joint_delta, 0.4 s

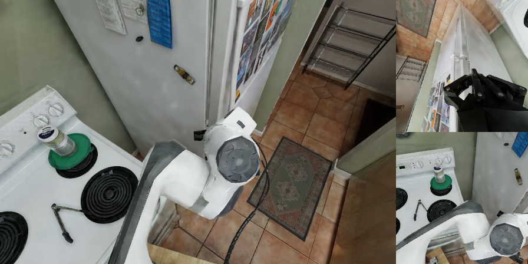R joints -11 -42 15 -145 33 141 -33, 484 80 336, 62 21 -76, -30 95 2, 0. Camera 130 35 878, 53 14 -84, 26 -97 0

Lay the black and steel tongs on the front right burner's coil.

R698627533544392530674501
